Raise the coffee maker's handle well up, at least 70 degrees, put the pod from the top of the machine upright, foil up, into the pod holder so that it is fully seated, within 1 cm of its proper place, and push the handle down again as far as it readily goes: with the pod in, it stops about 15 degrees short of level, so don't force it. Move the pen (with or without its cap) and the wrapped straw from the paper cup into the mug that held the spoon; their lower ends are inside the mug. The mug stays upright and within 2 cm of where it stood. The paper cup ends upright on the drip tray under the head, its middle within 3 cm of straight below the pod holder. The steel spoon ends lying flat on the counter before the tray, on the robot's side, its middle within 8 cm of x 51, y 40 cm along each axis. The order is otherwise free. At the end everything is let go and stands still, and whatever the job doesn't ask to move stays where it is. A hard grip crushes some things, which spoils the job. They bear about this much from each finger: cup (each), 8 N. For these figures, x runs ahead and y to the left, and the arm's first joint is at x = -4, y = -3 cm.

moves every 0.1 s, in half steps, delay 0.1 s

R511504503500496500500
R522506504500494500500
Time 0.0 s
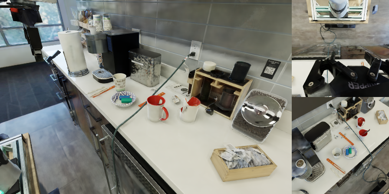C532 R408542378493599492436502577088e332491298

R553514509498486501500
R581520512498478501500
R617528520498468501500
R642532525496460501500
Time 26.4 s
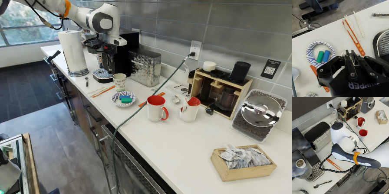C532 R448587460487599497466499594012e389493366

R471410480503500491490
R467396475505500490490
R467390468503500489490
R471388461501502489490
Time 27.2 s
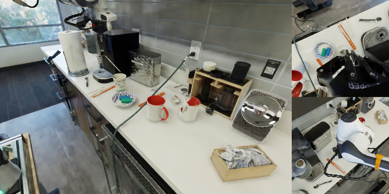C532 R443557456494600508472491596012e380484350

R587484397496562514490
R590492400497566518490
R588494407500566519490
R587494418500566521490
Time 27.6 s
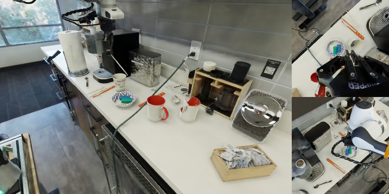C532 R457554441492599511504490599012e381483345

R587492424502568520490
R592492433500568521490
R598494440500568521490
R608496449500568521490
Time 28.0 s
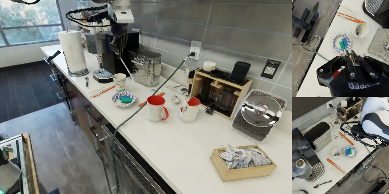C532 R472553428489598518540488591012e384483343

R616498455500568521490
R620502462498566521490
R623502466498566521490
R617504474498560521490
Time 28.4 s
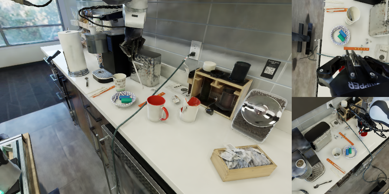C532 R488553419488596526571490570012e390485344

R612504477498556520490
R595504483497546518490
R580502488497538516490
R558502497495528512490
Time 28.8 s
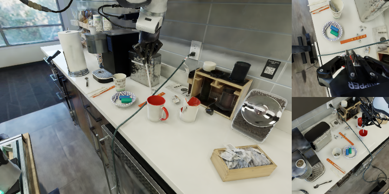C532 R504554413489594531588495546012e399490348

R542500501497520509490
R525500505496510508490
R513498507496504508490
R506498506496500508490
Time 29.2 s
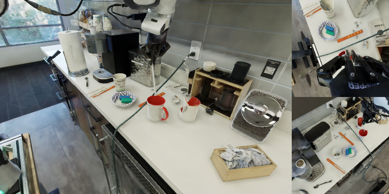C532 R510554412490594533593497537012e403492349

R504498507495500506490
R504500505495500506490
R504502505495500506490
R506500505
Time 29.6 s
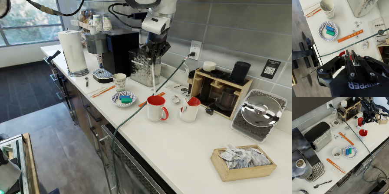C532 R509554412489594532593499536012e404493350

R508496504
R506494505
R503492503
R500494500
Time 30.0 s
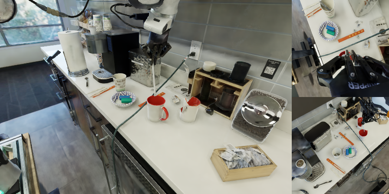C532 R510554413487594531593501536012e406495351

hold
hold
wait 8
R494520495
R491536492
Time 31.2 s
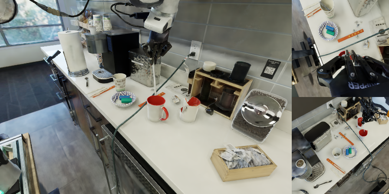C532 R511554413487594531593501536012e406495351

R493558492
R500568492
R502576493503498495490
R501576496505496494490
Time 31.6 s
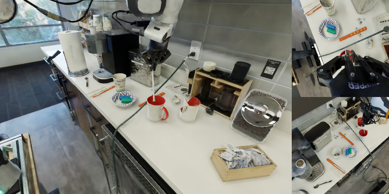C532 R510562410485594530594503535012e406495351

R501576497505496494490
R501576497503496495490
R504568499502496493490
R507562502502498493490
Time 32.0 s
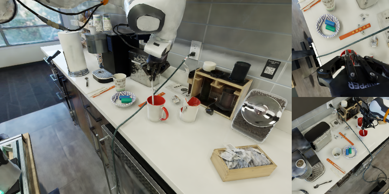C532 R510574409485594531594504535012e406495351

R508552504502498493490
R508546504502496493490
R509540503502496493490
R510538505502496493490
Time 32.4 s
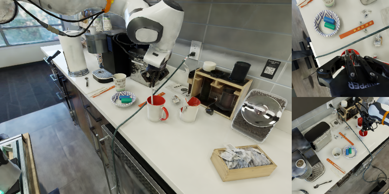C532 R509581408485594531594503535012e406495352

R511528507502496493490
R511518507502496493490
R511510507502496493518
R513506507500496494518
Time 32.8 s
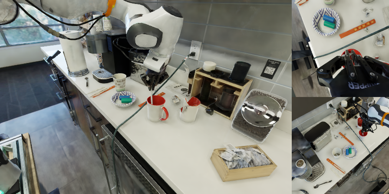C532 R509585408485594531594503535012e407496352

R513506507500496494518
R513506507500496494509
R510506505500498494500
R508506504
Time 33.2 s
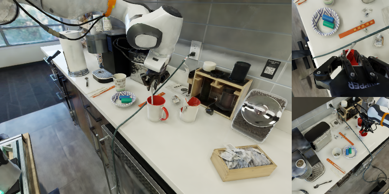C532 R510585408486594531593502536031e407496352

R503504501
hold
hold
hold
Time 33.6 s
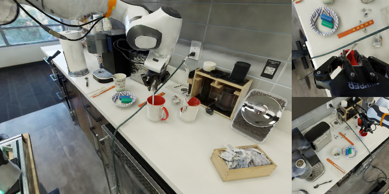C532 R511585409487594532593500536031e407496352

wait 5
R499480498
R499462498
R492432502500496500540
R487410506498492501540
R460420527496474499540
R439440546495460497540
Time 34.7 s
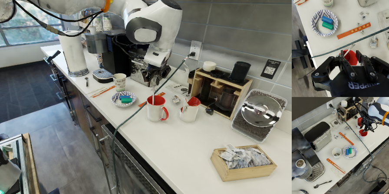C532 R511578410488594532592498539047e405494352

R418472566492446496537
R406492574492438496528
R400504575492432494520
R398506570492430494511
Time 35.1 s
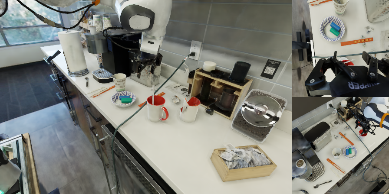C532 R500573421485595527579495562082e402493353

R397506566492430494500
R396504562492430494500
R398504561492430494500
R400504561492432494500
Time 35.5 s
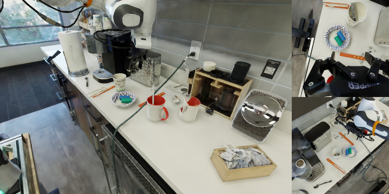C532 R486576435482597518551494586088e399493356

R407508563492432494500
R412512565492430494500
R421520569489430493500
R432526576489430493500
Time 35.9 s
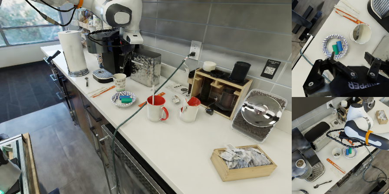C532 R471577447482598509517494598088e396493360

R449532577489436493500
R464534578489440493500
R479532567490450495500
R487528559491456497500
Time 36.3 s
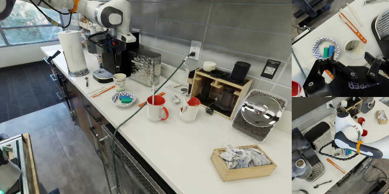C532 R460582459485599501484496599088e394496366

R497518543493468498500
R501512531493476498500
R505504515494486500500
R508498506494492500500
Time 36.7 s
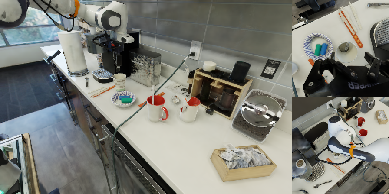C532 R457586467487599498468497595088e396500371

R508496500494496500500
R508496498492498500500
R505496496492498500500
R505498496492498502500
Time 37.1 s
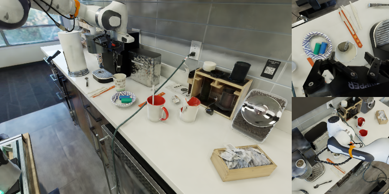C532 R458585467487599498466498594088e396501372

R506500500
R507500502
R506500500
R504498499
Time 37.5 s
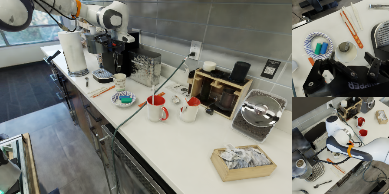C532 R458585467486599495466500594088e397502374

hold
hold
hold
hold
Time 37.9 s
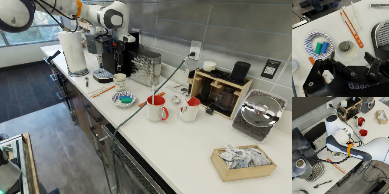C532 R459585467486599495466500594088e397503374

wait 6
R497506499502498499460
R496512501502494499460
R495518504502492499460
R495522506502492499460
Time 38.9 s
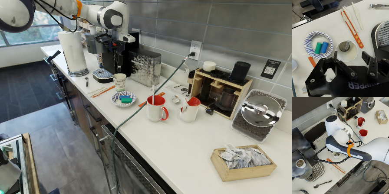C532 R458586467486599494464500593071e397503374

R498520507501494497460
R502516508501498497465
R504528507503498497475
R504542505503500497484
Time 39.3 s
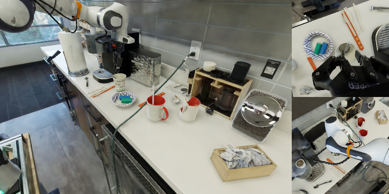C532 R457587467486599493462501592034e397503375

R502554506503500497493
R500562506
R500560506
R498556507
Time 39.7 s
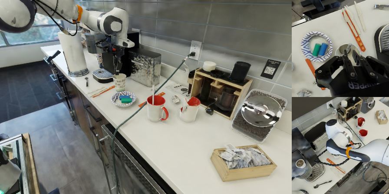C532 R457593466486599493462501592022e397503375

R500542506
R500536506
R500530508
R500530508
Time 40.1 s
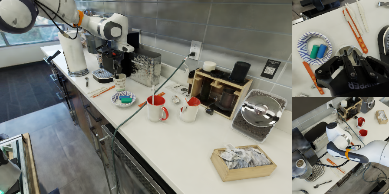C532 R456599466486599493461501592022e397504375

R500530508
R500530508
R501530510
R501526510
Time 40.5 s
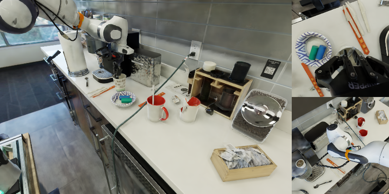C532 R456602466486599493461501592022e397504376

R501520510
R503514510
R504512511
R504510511
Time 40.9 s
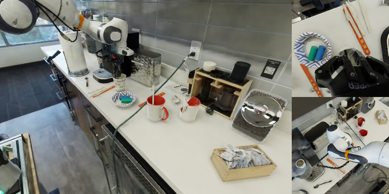C532 R455603466486599492461502592022e397504376

R504510511
R500510508
R500508506
R501504502
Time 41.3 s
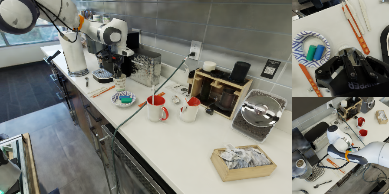C532 R456604467487599494461500592022e397504376

hold
hold
hold
R502498499500500500478
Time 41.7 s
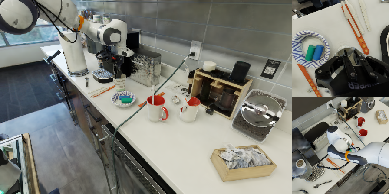C532 R456605467487599495461500592022e397504376

R502498499500500500478
R500498500500500500481
R500498500500500500489
R500498500500500500489
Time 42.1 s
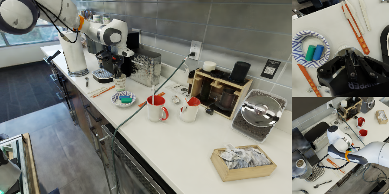C532 R456605467487599495461500592011e397504376

R500498500500500500489
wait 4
R495484497
R492468496
R488450495
R484438490
R479416486
R478400482
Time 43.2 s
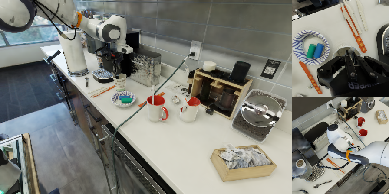C532 R455599468488599496461499592011e396502374

R476386482
R476378484
R481378479494506502490
R486380475495510504490
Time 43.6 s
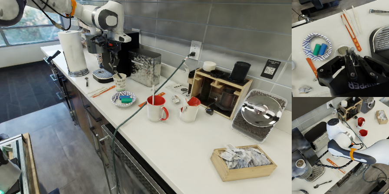C532 R453583466488599497460498592012e394498370

R510410453496528508490
R537436432499546509490
R560466410500560515490
R565484400503568518490
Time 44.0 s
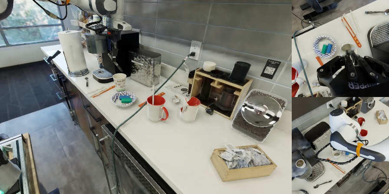C532 R457569460488599498473499596012e393495365

R563496394505572522490
R558498396507574521490
R557496402508576520490
R560496410508576518490
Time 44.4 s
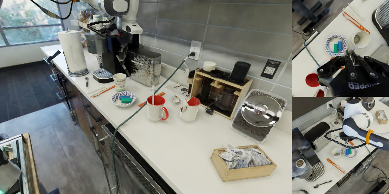C532 R471568444481598505508497600012e396493359

R564496415510576518490
R567498420511576515490
R573502425511576515490
R575502426511576515490
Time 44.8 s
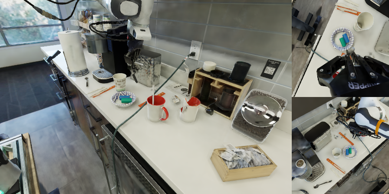C532 R484568428479597515544496590012e398491353

R578502429512576517490
R582504433512576517490
R581506439511572515490
R580508448509566514490
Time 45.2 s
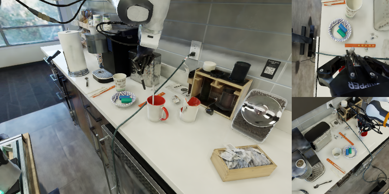C532 R498568415481595526574496568012e401491349

R568510462508556512490
R559508475507548510490
R545504490507536508490
R535500499506528506490
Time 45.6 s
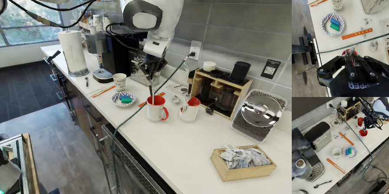C532 R507570405484593533589499546012e404492347

R526496509506520506490
R519496513506512505490
R514496517505508503490
R512496517505508503490
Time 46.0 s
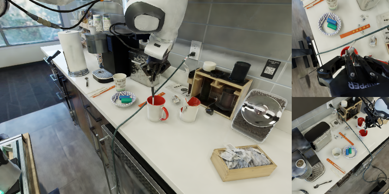C532 R510570403485593534592500539012e405492347

R512496517505506503490
R512496517505506503490
R511498513503504503490
R507500508
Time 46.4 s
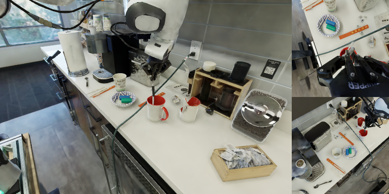C532 R511570405486592536593500537012e405493347

R501500504
R494498502
R492496500
R491496499
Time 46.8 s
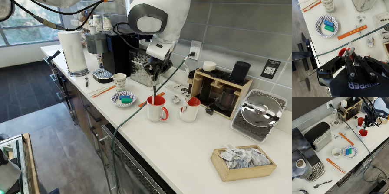C532 R512570406486592537593500536012e406494348

R493498498
R495498497
R497500497
hold
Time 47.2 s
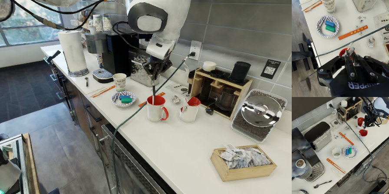C532 R511570406485592536593501537012e406494348

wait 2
R504516501
R511532501
R520554502
R528572504
R534582502
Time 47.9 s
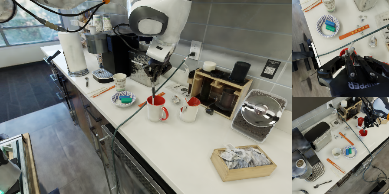C532 R511573406483592536593503536012e408495349

R535584499502500493490
R530582495502500493490
R523580493502498493490
R517572493505498494490
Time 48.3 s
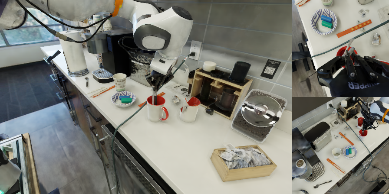C532 R515585406483592535593503536012e412499351

R512566492505498494490
R510556493505498494490
R508548493505498494490
R507542496505498494490
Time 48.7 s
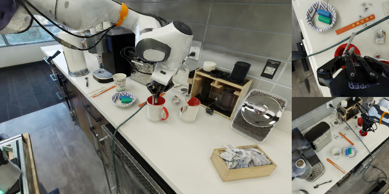C532 R516594404483592535593503536012e414501353

R508538498504498492490
R508528500502498493490
R506520500503498495490
R504512501503498495514
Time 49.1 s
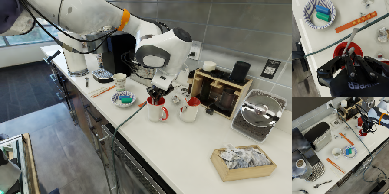C532 R516598404483592535593503536012e415502353

R506508500505498494512
R506508500505498494511
R506508500505498494500
R504508499
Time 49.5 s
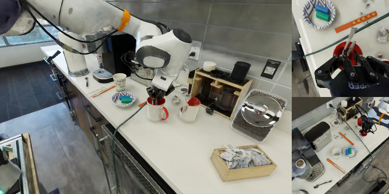C532 R517599404484592536593502536023e415502353

R500506500
hold
R496498501
R496496501
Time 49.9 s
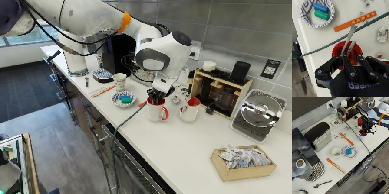C532 R517600404485592537593501537023e415502353

R496494499
R497494499
R497496499
R497496499
